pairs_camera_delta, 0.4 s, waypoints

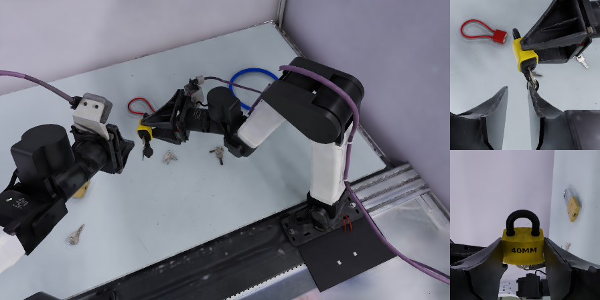R -181 -58 675, -98 -14 13, 4 49 87, 43. L -218 -18 607, 29 -57 77, 95 25 -17, 21. Camera 700, -1 -51 -86

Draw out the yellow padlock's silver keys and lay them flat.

R: position x=+0 y=-3 z=-2 rotation rx=-1.6 ry=+6.3 rz=+12.0 grip=-43 | L: position x=+0 y=+0 z=+0 grip=+1
